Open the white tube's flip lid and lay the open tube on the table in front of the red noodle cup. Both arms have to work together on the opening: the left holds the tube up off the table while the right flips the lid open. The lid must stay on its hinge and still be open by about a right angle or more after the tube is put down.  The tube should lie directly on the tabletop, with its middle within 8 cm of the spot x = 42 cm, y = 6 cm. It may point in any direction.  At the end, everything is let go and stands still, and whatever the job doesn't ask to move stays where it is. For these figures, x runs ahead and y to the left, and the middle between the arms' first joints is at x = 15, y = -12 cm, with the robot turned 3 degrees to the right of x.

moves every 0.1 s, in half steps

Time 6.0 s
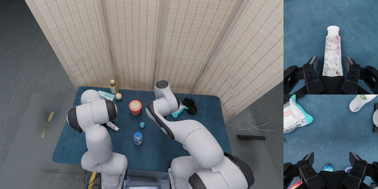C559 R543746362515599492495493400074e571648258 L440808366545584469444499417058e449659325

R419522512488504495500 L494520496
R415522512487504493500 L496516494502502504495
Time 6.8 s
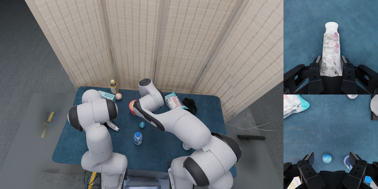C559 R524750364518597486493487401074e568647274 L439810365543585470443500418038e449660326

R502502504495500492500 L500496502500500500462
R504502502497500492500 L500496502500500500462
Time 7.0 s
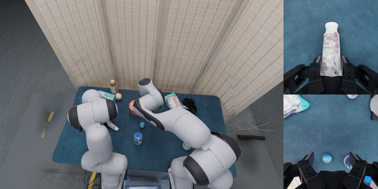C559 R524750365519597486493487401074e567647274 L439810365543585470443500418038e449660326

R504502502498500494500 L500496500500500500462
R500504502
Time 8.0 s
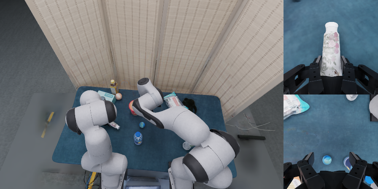C559 R524751365521597484493486401074e567647277 L442804367547584472446502416038e448657321

L551426486493476486490
L563430483491472483490
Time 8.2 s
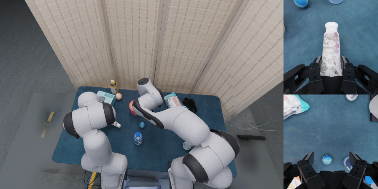C559 R524751365521597484493486401074e567647277 L445799368550582474451503413038e448655317

L559442482491472483490
L569442487491468481490
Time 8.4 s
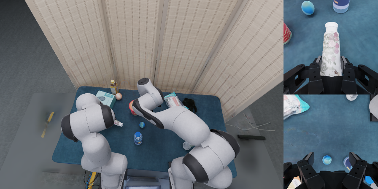C559 R524751365521597484493486401074e567647277 L449795367555580476456503410038e447653313

L575438490490464479490
L570444491491468481490
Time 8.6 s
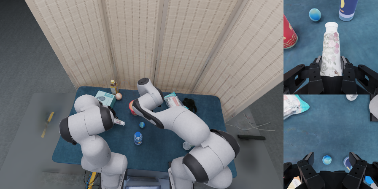C559 R524751365521597484493486401074e567647277 L453792367561577479464503407038e447652310

R474504502498502496492 L570444491491470481490
R444510506497502492492 L570444491491470481490
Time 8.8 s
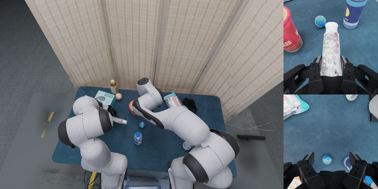C559 R524750365521596484492486401070e567647277 L457789367565574483471504404038e446651307

R417516510495502490493 L574444492490470479490
R423520512493500492500 L558456492493478484490
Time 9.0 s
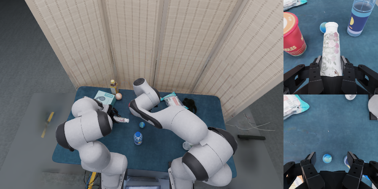C559 R519750365524596485491487401066e566647280 L461786367569571486477504403038e446650303

R415526516489500493500 L560454492493478484490
R413530521487500493500 L564452493493474483490
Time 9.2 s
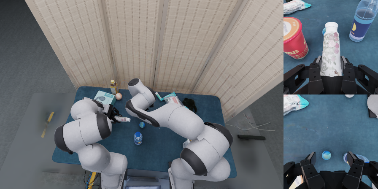C559 R515751365526595484491486401066e565647284 L463784367571569488481504402038e446650301

R409528523487502491500 L570448493491472481490
R419526520489502493500 L559456490493478484490
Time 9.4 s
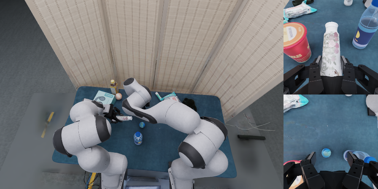C559 R509752366529594482490484402066e563649292 L468780368575566494489503401038e446649298

R425524518490502495494 L549462488493484488490
R433522515492502497494 L539470491493488490490
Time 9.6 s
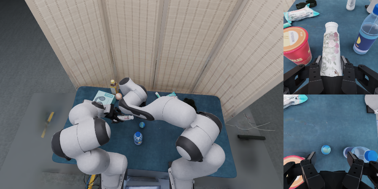C559 R504754367530593480489483402063e562651297 L470778367577564496492503400038e445648295

R441516514492500497494 L534476493493488492490
R447514512494500496500 L532480496493490492490
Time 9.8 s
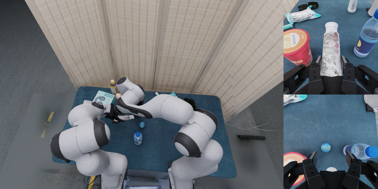C559 R500755368531593479489482402060e560652301 L471777367578563497495502400038e445648293

R453512510494500496500 L530484494495492492490
R459512509 L528486494496494494490
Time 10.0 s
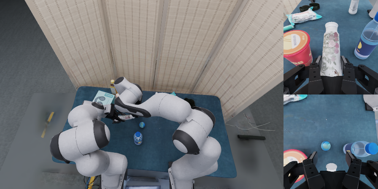C559 R498755368532592478488481402060e559653304 L472776367578562498496502400038e445648292

R464512507 L526486494496494494490
R466510507 L524486494496494494490
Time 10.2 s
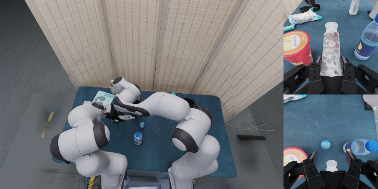C559 R496756368533592478488481403060e558654306 L473776367579562499497502400038e445648292

R468510506496500498500 L524484496496494494490
R468510506 L524486496496494496490
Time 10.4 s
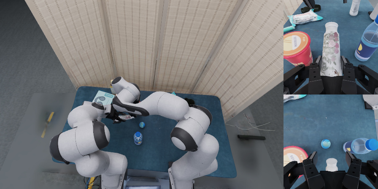C559 R495756369533592478488481403060e558655307 L473776367579561499497502400038e445648291

R472508504 L524486494496496496490
R476510504 L522488494496496496490
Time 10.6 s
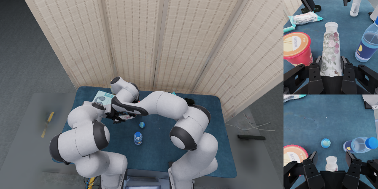C559 R494756369534591478488481403060e557656308 L473775367579561499498502400038e445648291

R482508503 L520490495496496496490
R486506503 L518492495496496496490
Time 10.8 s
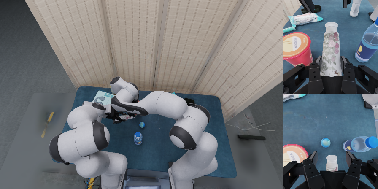C559 R493756369534591477488480403060e557656309 L474775367579561500498502400038e445648291

R488506503 L518492495496496496490
R488506503 L516492495
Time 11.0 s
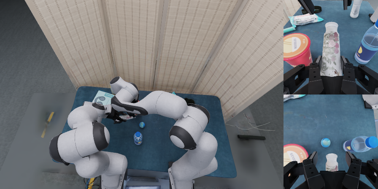C559 R493756369534591477488480403060e557656309 L475775367580560500499501400038e445648290

R488506503 L510494497
R492506501 L504496500
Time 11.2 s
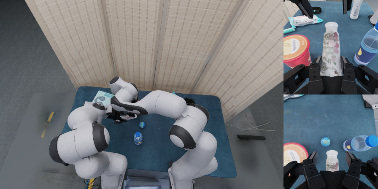C559 R492757369534591477488480403060e556657310 L476774367580560499499500400038e445648289

R496504502
L496500502
